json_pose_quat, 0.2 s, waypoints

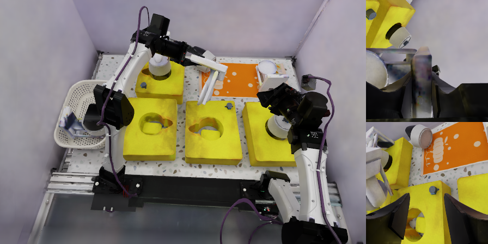R 291 -262 265, 93 24 -28, 5 -83 -56, 53. L 426 -17 301, 14 -86 -48, 62 -30 72, 24. Camera -165 18 893, 47 3 -88, 4 -100 -1
{"right": {"position": [0.291, -0.262, 0.265], "rotation": [0.255, -0.785, 0.145, -0.545], "gripper": 0.053}, "left": {"position": [0.426, -0.017, 0.301], "rotation": [0.496, 0.799, 0.321, -0.112], "gripper": 0.024}}

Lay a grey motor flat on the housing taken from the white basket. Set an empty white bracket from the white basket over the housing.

{"right": {"position": [0.301, -0.235, 0.296], "rotation": [0.349, -0.718, 0.136, -0.586], "gripper": 0.054}, "left": {"position": [0.425, -0.062, 0.311], "rotation": [0.536, 0.743, 0.321, -0.240], "gripper": 0.000}}
